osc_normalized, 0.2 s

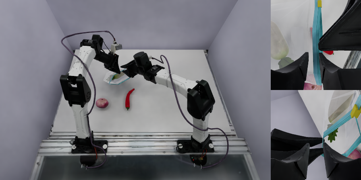R 424 110 195, 65 54 -54, -44 -31 -84, 30. L 418 146 179, 7 -75 -66, -72 -49 49, 22. Camera -117 43 856, 50 0 -86, -1 -100 0

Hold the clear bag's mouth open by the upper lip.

[0.002, -0.002, 0.004, 0.005, 0.005, -0.001, 0.32, -0.002, -0.002, 0.001, -0.002, 0.003, -0.003, 0.63]
